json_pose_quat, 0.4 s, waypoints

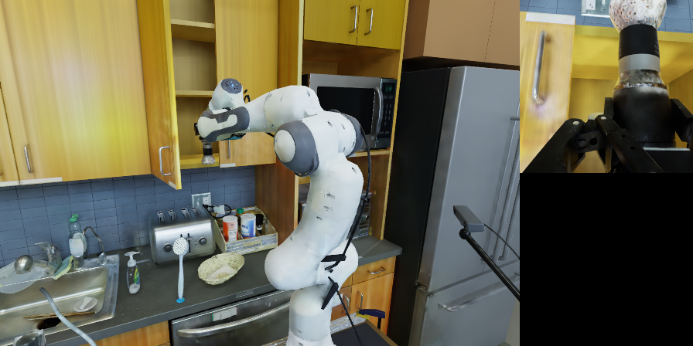R 627 101 778, 84 3 -54, -5 100 -2, 56. Camera -545 410 899, 88 -42 -23, -43 -90 0
{"arm": {"position": [0.627, 0.101, 0.778], "rotation": [0.479, -0.024, 0.878, 0.004], "gripper": 0.056}}

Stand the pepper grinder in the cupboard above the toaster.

{"arm": {"position": [0.754, 0.116, 0.777], "rotation": [0.478, -0.018, 0.878, 0.010], "gripper": 0.015}}
